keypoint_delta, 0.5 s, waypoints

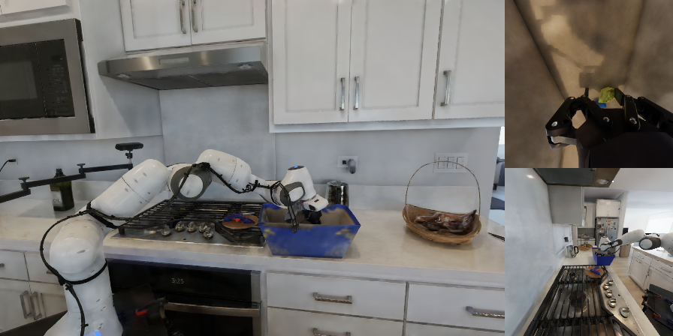R 283 491 986, 32 95 4, 26 -13 96, 59. Camera 519, 0 17 99, 100 3 0

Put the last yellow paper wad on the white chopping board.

R511507504516493547494501471
